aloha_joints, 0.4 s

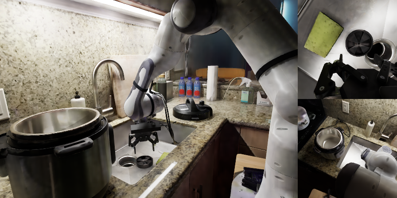R joints -10 35 -6 -119 8 152 31, 539 -166 -113, -5 0 -100, 79 62 -4, 88. Camera 120 518 354, 47 -85 -23, -88 -48 -3
[-0.174, 0.617, -0.108, -2.081, 0.138, 2.655, 0.546, 1.00]

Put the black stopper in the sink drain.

[-0.178, 0.723, -0.095, -2.020, 0.150, 2.700, 0.546, 1.00]
